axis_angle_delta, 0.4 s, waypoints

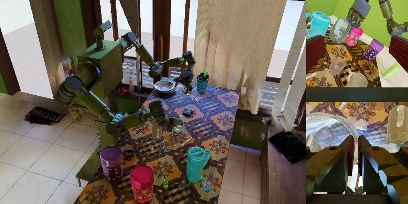R 574 -183 260, 0 74 -67, -97 -17 -19, 5. L 548 101 349, 1 -99 -15, -87 -8 49, 81. Camera 909 -1476 1345, -28 78 -56, 94 34 0

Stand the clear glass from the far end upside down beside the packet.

right position: -2.0 9.1 5.6; rotation: 0.90 0.37 -0.23 21.5; gripper: 0.0
left position: 1.6 1.5 2.5; rotation: -0.99 0.03 -0.09 8.3; gripper: 8.3
